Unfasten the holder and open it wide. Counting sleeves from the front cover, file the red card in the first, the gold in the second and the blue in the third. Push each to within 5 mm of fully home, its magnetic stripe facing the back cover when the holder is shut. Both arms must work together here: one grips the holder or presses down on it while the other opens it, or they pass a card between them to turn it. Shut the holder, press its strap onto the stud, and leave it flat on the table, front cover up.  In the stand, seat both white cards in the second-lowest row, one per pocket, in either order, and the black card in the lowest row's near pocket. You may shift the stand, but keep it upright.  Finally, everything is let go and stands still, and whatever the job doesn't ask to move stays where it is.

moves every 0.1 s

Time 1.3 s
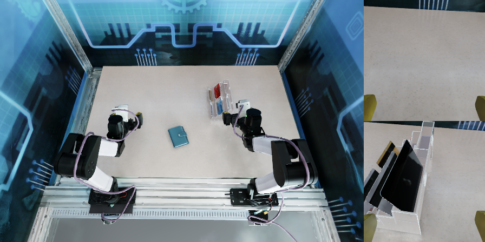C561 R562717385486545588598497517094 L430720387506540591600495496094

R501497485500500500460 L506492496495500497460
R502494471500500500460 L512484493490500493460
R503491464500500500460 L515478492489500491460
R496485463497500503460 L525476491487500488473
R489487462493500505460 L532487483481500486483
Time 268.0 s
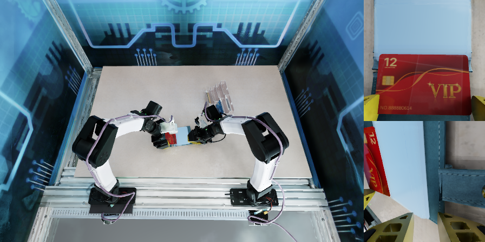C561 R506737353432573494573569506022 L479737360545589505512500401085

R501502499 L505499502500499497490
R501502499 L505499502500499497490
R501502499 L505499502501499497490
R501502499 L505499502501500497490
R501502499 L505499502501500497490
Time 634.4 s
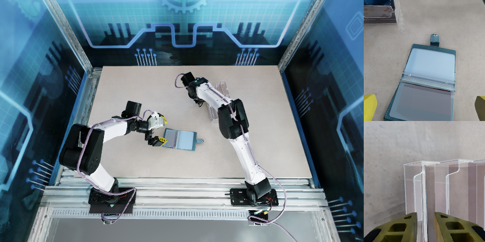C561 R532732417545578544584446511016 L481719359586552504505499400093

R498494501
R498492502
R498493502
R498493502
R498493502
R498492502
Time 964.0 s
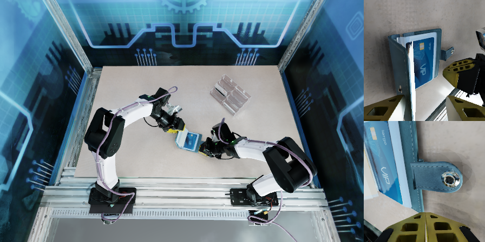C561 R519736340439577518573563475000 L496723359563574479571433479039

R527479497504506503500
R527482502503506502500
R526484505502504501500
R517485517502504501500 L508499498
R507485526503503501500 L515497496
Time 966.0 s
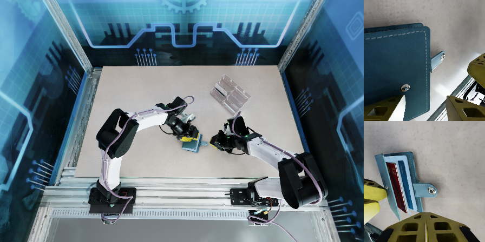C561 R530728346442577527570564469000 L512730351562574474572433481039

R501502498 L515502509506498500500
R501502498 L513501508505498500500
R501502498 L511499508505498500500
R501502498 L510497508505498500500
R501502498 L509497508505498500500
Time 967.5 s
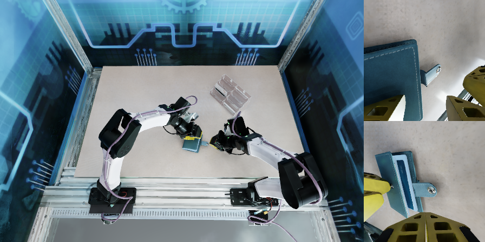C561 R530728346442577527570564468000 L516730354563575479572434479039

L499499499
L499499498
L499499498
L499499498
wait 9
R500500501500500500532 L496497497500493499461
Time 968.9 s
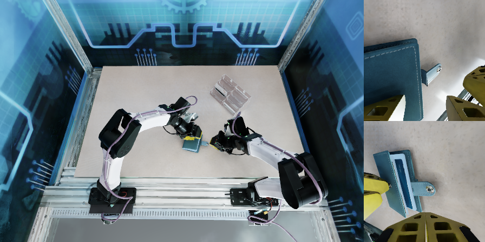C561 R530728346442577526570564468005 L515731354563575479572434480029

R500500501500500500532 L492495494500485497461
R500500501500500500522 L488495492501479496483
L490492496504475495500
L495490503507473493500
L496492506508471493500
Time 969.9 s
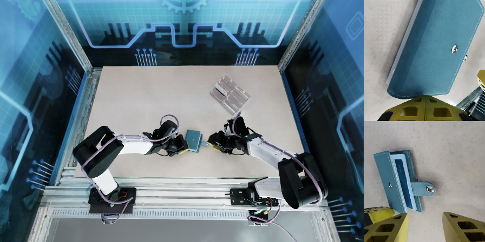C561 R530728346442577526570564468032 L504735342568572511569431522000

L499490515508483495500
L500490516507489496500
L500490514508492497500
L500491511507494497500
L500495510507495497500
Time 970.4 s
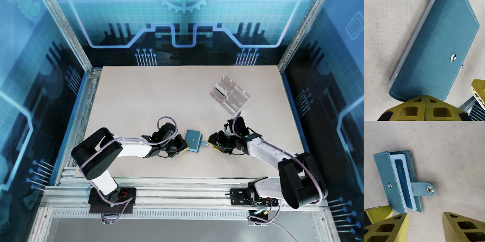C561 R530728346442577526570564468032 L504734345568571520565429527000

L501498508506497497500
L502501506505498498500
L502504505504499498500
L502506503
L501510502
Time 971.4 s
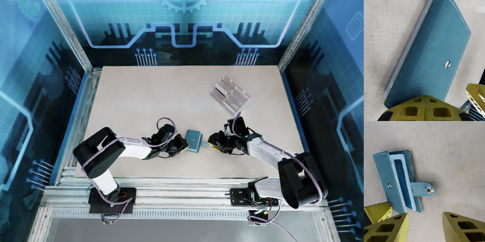C561 R530729346442577526570563468032 L504734346570567525562426525000

L498509500
L498509500
L498509499
L497509499
L497508498499500503500
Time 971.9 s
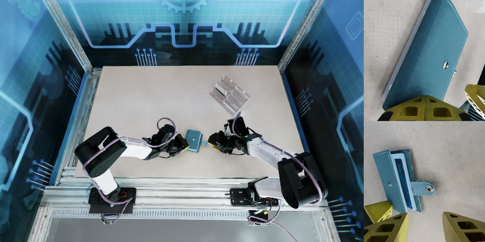C561 R530729346442577526570563468032 L505735347571566526561424524000

L496508498498500503500
L496508498498500503500
L496508498498500503500
R499504502 L496508498498500503500
R497509504 L496508498498500503500
R496513505 L496508498498500503500
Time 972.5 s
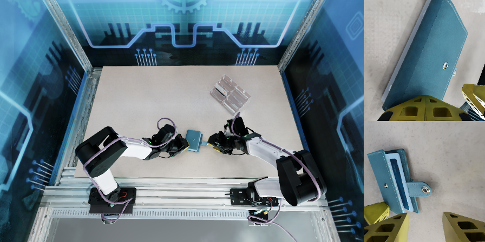C561 R530731346443578524571562466032 L505735347571565526561424524000

R495513508 L496508498498500503500
R494513509504500501500 L496508498498500503500
R494515508504500501500 L496508498498500503500
R495511504503500501500 L496508498498500503500
R498508501 L496508498498500503500
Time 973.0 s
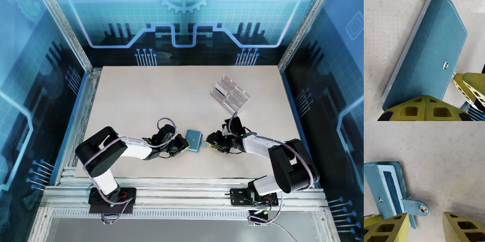C561 R529735349442578525570563467032 L505735347571565526561424524000

R499505498 L496508498498500503500
R500505497 L496507498498500503500
R496506496 L496508498498500503500
R492506497 L496507498498500503500
R488506499 L496507498498500503500
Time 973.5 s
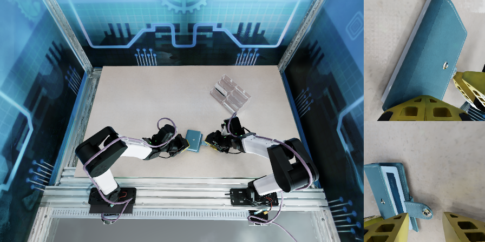C561 R528735349442577526570563468032 L505735347571565526561424524000

R486504501 L495508498498500503500
R485502503 L496508498498500503500
R484499506 L496507498498500503500
R488498506 L495508498498500503500
R493498506 L496507498498500503500
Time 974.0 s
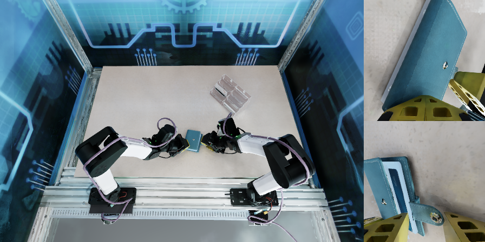C561 R524736349442577525570563468032 L505735347571565526561424524000

R495491504 L495508498498500503500
R496483504 L496507498498500503500
R493478504 L496507497498500503500
R491473504 L495507498498500503500
R486472505 L495507498498500503500
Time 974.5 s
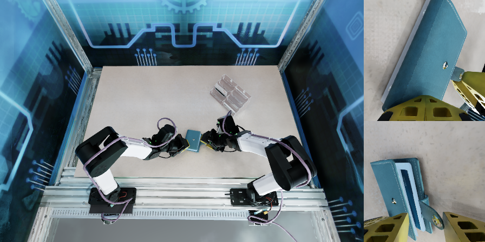C561 R522733351442578525571563467032 L505735347571565526561424524000

R482473505 L495507498498500503500
R481479504 L495507498498500503500
R483484504 L496507497498500503500
R486488503 L496507498498500503500
R490492503 L495507498498500503500
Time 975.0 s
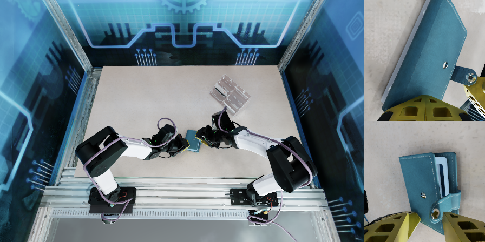C561 R516727352441577526570564469032 L505735347571565526561424524000

R491496502 L496507498498500503500
R491498502 L495507497498500503500
R489499503 L496507497498500503500
R488498504 L495507498498500503500
R488498504 L495507498498500503500
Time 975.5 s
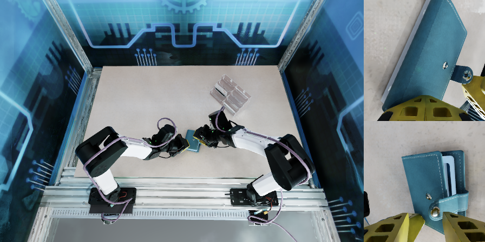C561 R514727353442578525570563468032 L505735347571565526561424524000

R491497504 L496507498498500503500
R492496503 L495507497498500503500
R493496503 L496507498498500503500
R493496503 L495507498498500503500
R493496503 L496507497498500503500
R493496503 L495507498498500503500
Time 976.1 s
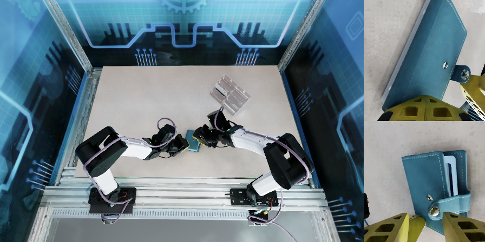C561 R513728353443578525571562467032 L505735347571565526561424524000

R494495503 L495507498498500503500
R495495503 L495507497498500503500
R496495503 L496507497498500503500
R497496503 L495507498498500503500
R497496502 L495507497498500503500
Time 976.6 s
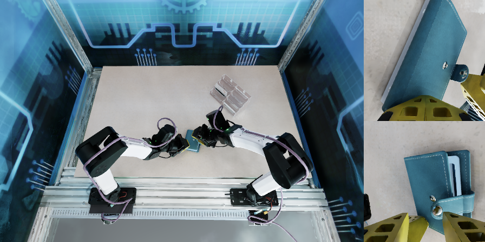C561 R513727353443578526571562467032 L505735347571565526561424524000

R498497502 L496507497498500503500
R498498501 L495507497498500503500
R498498501 L495507497498500503500
R499498501 L495507497498500503500
R499498501 L495507497498500503500
R499498501 L495507497498500503500
R499498501 L495507497498500503500
R499499501 L496507497498500503500
R499498501 L496507498498500503500
L496507498498500503500
L496506498498500503500
L496506498499500503500
R496501501 L496506498
R493502502 L496506498
R490504503 L496506498499500503500
R488505503 L496506497498500503500
R490505502 L496506497498500503500
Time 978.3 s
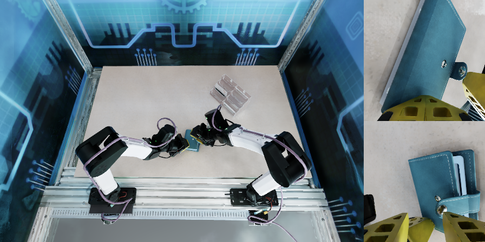C561 R511726355442577527570563468032 L505735347571565526561424524000

R493506500 L497506497498500502500
R495507499 L497505497
R496507498 L497506496498501502500
R497509498 L497506496498501503500
R496511498 L497506496498501503500
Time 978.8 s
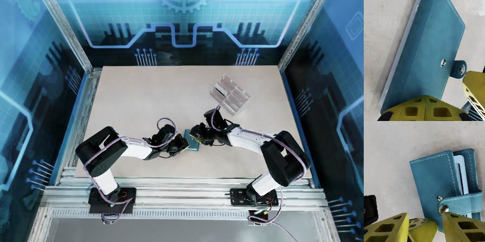C561 R510726355442577527570564468032 L505735347571566527561424524000

R496513498 L497506496498501502500
R496515498 L497505496498501502500
R496517498 L497505496498501502500
R497519497 L497506496498501502500
R498521496498500498500 L497505496498501502500
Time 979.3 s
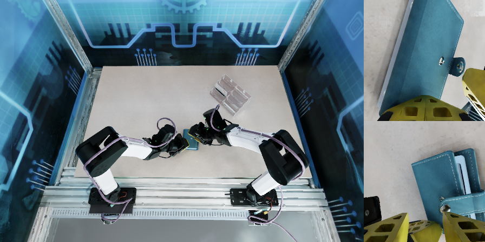C561 R508726356440575529569566470032 L505735348570566527561425524000

R499523495497500497500 L498505495497501502500
R501523494497501496500 L498506495497501502500
R504523492496501496500 L498505495497502502500
R505523492495501495500 L498505495497502501500
R506522491495501495500 L498504495497502501500
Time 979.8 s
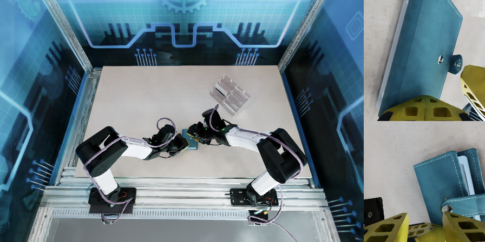C561 R506726357439574529568568471032 L505735348570566528561425524000

R506522491495501495500 L498504495498502502500
R506522491495501495500 L498505495498501502500
R507522491495501495500 L498505495498501502500
R507522491495501495500 L498504495498502502500
R507522491495501495500 L498504495497502501500
R507522491495501495500 L498504495497502501500
R507522491495501495500 L498504495497502501500
R507522491495501495500 L498505495498501502500
R506517492495501494500 L498505495498501502500
R506511492495501495500 L498505495498502502500
R506511492495501495500 L498504495497502501500
R505507493495501495500 L498504495497502501500
R505505493495501495500 L498504495498502502500
R506504493495501494500 L498505495498502502500
R510507490493502493500 L498505495498501502500
R513511488492502493500 L498504495498502502500
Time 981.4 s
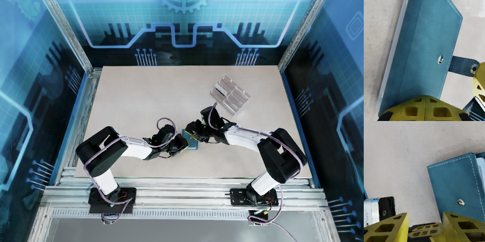C561 R504723359438572530567569473032 L505735348570566528561425524000

R513512488493502493500 L498504495497502501500
R513512489493502493500 L499506495497502501500
R513512489494502493500 L499508496497502502500
R513511490494502494500 L498510497498501502500
R512511490494502494500 L499511497498501502500
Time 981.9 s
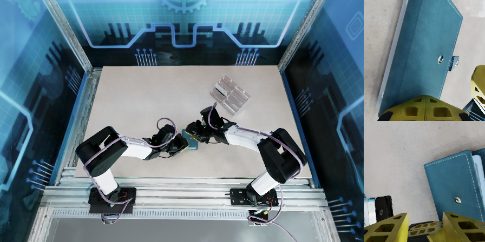C561 R505724358439574529568568472032 L505735348570566528561425524000

R511510490495502494500 L499511497498502502500
R510508492496502495500 L498512496497502502500
R507505494497502497500 L497511496497502502500
R505503496 L497511496497501503500
R503501498 L497511495497501503500
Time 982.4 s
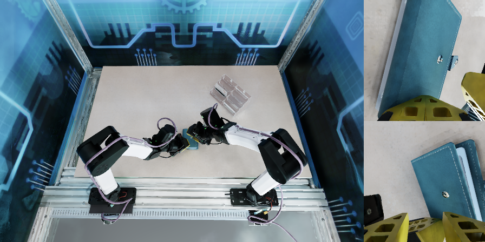C561 R507726356442577526570564468032 L505735348571565528560424524000

R502502498 L496511495497501503500
R502503498 L496511495497501503500
R502503498 L496511495497501503500
R501503498 L497511495497501503500
R501502499 L496511495497501503500
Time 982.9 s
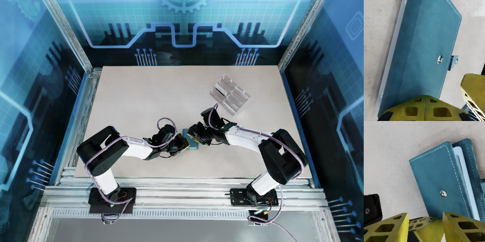C561 R507726356442577526570563467032 L505735348571565528560424524000

L496511495497501503500
L496511496497501503500
L496511495497501503500
L496511495497501503500
R514499502501492500500 L498500498497501503500
R529498502501485500500 L499488500497501503500
R541500501500478500500 L499489500497501503500
R545502497500473500500 L499489500498501502500
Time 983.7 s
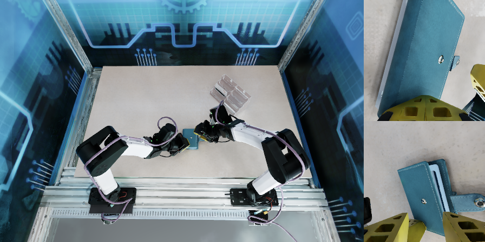C561 R518727358442578522574562473032 L505735348569567526562426525000

R539504491499469501500 L499490500
R531504491500469503500 L500490500
R520505491499473503500 L500490499
R509505489498480503500 L500490499
R500501490497487503500 L501490500
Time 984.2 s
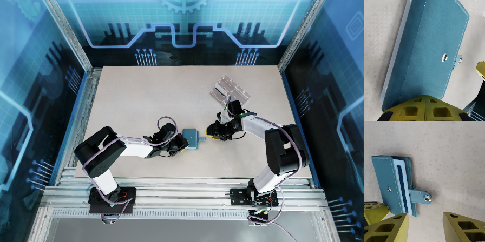C561 R529729356439579508579561494032 L504735347568569525564428526000

R497498495497492504500 L505491501500495500500
R497498499497495504500 L508491503500488501500
R497498501497497504500 L510491504499482501500
R497499501497498503500 L511492504499477501500
R498500501497498502500 L513492504498475501500
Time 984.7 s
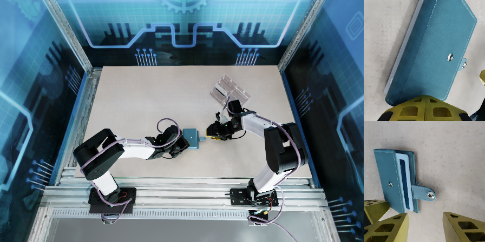C561 R529729356437578504578563498032 L505735346559574532565433536000

R499499500 L513491504498474500500
L512492505498473500500
L512492508499472499500
L510492512501478498500
L509493512502484496500
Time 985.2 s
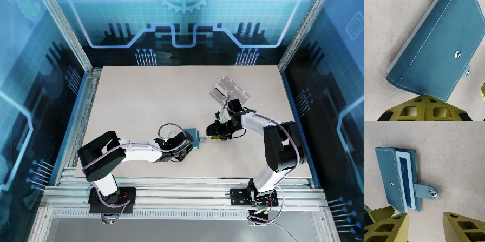C561 R529728356436577502577564497032 L506735344545580540559440554000

L508493512503489495500
L510493511504492494500
L511495510504494494500
L511497510504495494500
L511499510504496494500
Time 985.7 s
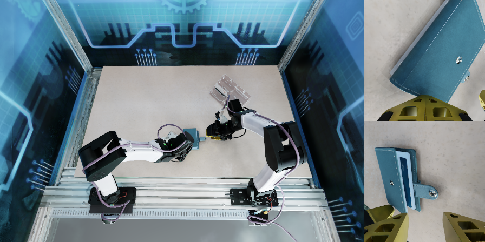C561 R529728356436577502577564497032 L505735345542580542557440557000

L511501509504496494500
L511503509504497495500
L510505508504497495500
L509507507503497495500
L508509506502498496500
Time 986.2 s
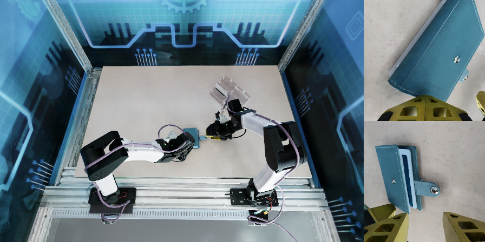C561 R529728356436577502577564497032 L507735346543578544555438556000

L507511505502498496500
L506513504502498497500
L504512503501498497500
L503512502
L501512501
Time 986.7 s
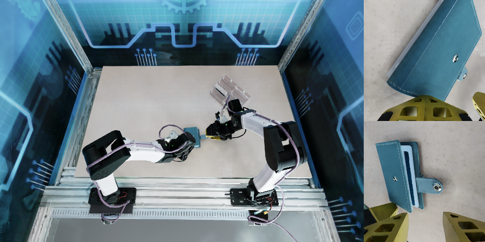C561 R529728356436577502577564497032 L508735347544577546553436555000

L501512500
L501512500
L501512500
L501512500
L501512500
L501512500
L501512500
L501512500
L501512500
L501512500
L501512500
L499509500
L498505499
L497502498
L495498498
L496494499
L497490499
L498490500
L500490501
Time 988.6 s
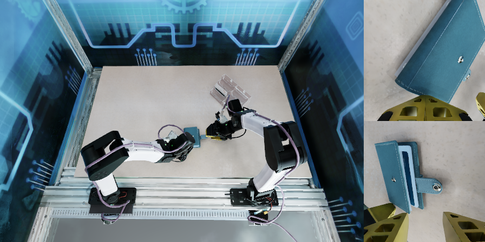C561 R529728356437577502577563497032 L506735346542579545555438556000

L503490502501499496500
L504490503501499496500
L510490506501499495500
L517491509501499495500
L523492511502499495500
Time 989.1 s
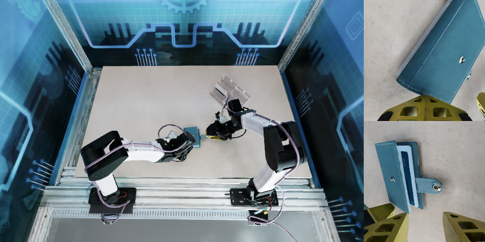C561 R529728356437577502577563497032 L507734346542579545555439557000

L529494513502499495500
L523497510502499495500
L516498507501499496500
L511498504501499496500
L510498504501499496500
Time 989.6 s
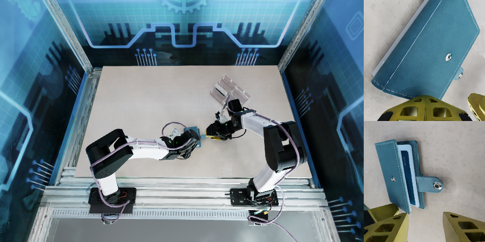C561 R529728356437577502577563497032 L511734349542579545554438557000

L510500504501499496500
L510502504502499496500
L510504504502500496500
L509506503502500496500
L508508503502500497500
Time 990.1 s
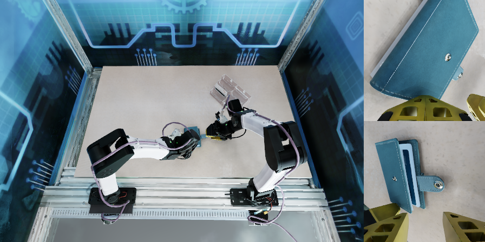C561 R529728356437577502577563497032 L512734349543578545554437557000

L507510502501500497500
L505512501
L503514500
L502516499
L500519498
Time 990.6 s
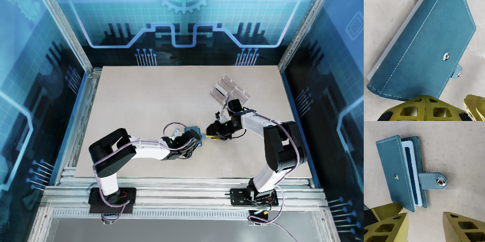C561 R529728356437577502577563497032 L513734350545576546552435556000

L498521497
L496523496
L495523495
L495522494
L494522494498500503500
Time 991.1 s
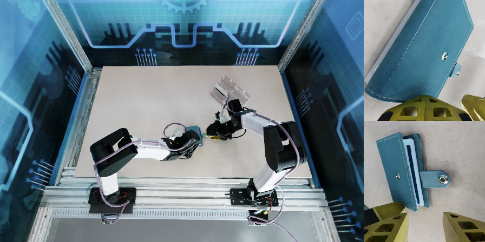C561 R529728356437577502577563497032 L514735350547574548550433555000

L493522494498500503500
L493522494498500503500
L493522494498500503500
L493522494498500503500
L493522494498500503500
L493522493498500503500
L493522493498500503500
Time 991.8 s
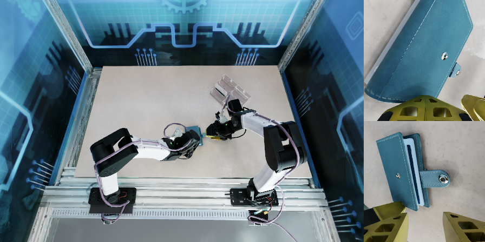C561 R529728356437577502577563497032 L514735351547574548550433555000

L493522493497500503500
L493522493497500503500
L493522493497500503500
L493522493497500504500
L493522493497500504500
L493522493497500504500
L492522493498500504500
L490522492498500504500
L489522492497500504500
L488522491497501504500
L488522491497501504500
